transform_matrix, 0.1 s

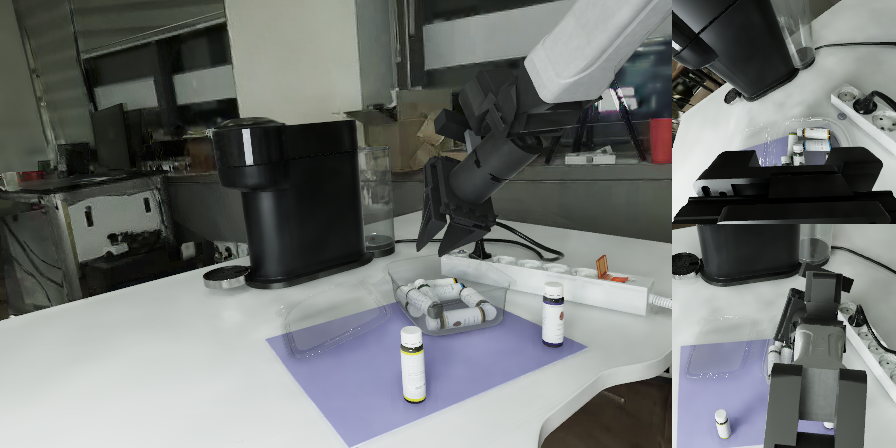R 552 -84 110, 77 9 -63, -20 -90 -38, 34. Camera 71 313 294, 87 -45 -22, -47 -88 -9
matrix: 0.602 -0.202 0.772 0.552 -0.421 -0.902 0.093 -0.084 0.678 -0.381 -0.628 0.110; gripper: 0.034

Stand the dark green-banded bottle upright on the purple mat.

matrix: 0.619 -0.201 0.759 0.548 -0.429 -0.896 0.112 -0.083 0.658 -0.395 -0.641 0.104
